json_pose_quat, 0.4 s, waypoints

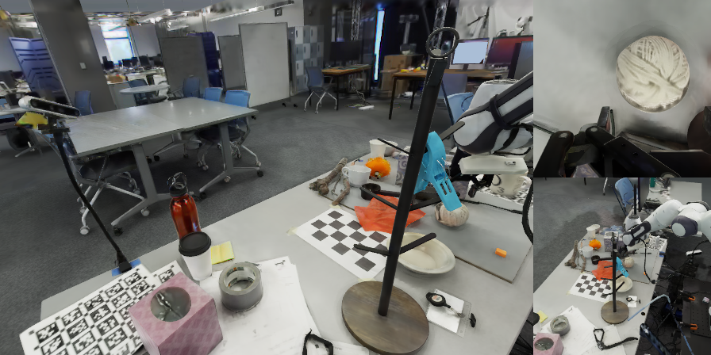R 627 -401 92, 11 -11 -99, 77 64 1, 87. Camera 445 470 541, 71 -56 -44, -64 -76 -7
{"arm": {"position": [0.627, -0.401, 0.092], "rotation": [0.074, 0.426, 0.901, -0.027], "gripper": 0.087}}

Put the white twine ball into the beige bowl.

{"arm": {"position": [0.611, -0.386, 0.099], "rotation": [0.048, 0.381, 0.923, -0.018]}}
